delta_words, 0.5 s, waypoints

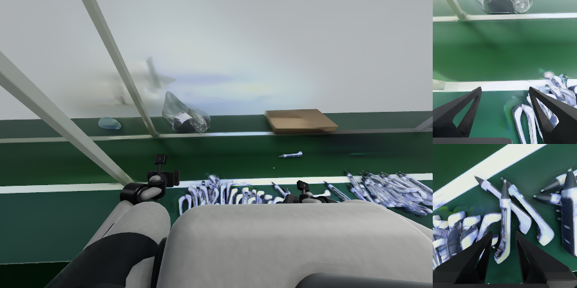R 355 640 205, 2 93 36, 91 13 -38, 43. L -238 536 314, -2 71 70, 100 1 2, 89. Base. Camera 701, 0 71 70, 100 1 0

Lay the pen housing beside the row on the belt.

R left 2 down 23 near 1 tipnear 1 cw 1 tipright 3 open 1 L down 1 near 1 tipaway 0 B500500500
